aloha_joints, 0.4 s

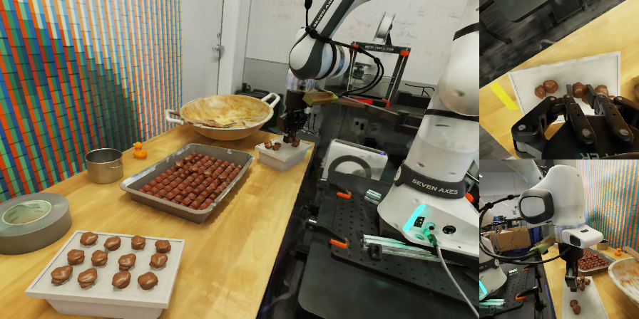R joints -10 4 -17 -153 4 156 -5, 369 -196 100, 0 1 -100, 43 90 1, 23. Camera 194 665 417, 34 -83 -44, -90 -42 11
[-0.183, 0.065, -0.296, -2.666, 0.066, 2.727, -0.092, 0.28]

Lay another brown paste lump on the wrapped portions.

[-0.111, 0.046, -0.252, -2.606, 0.041, 2.654, 0.049, 0.27]
